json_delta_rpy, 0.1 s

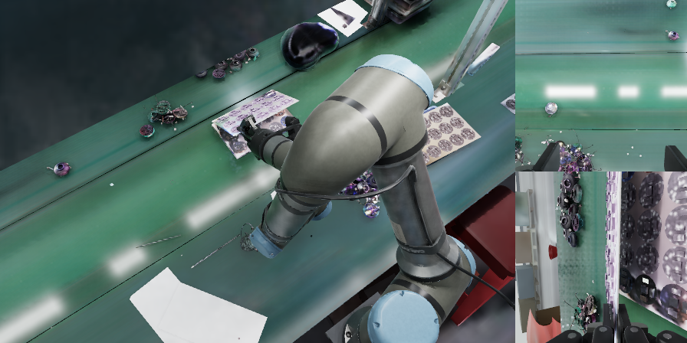R 612 -372 96, 86 -1 -51, -51 1 -86, 7. L 380 376 443, 50 0 -87, -2 -100 -1, 88. Camera 35 -21 1023, 41 -29 -86, -57 -82 0

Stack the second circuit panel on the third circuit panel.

{"right": {"position": {"x": -0.4, "y": 0.0, "z": -3.9}, "rotation": {"roll": 0.0, "pitch": 0.3, "yaw": 0.0}, "grip": 0.03}}
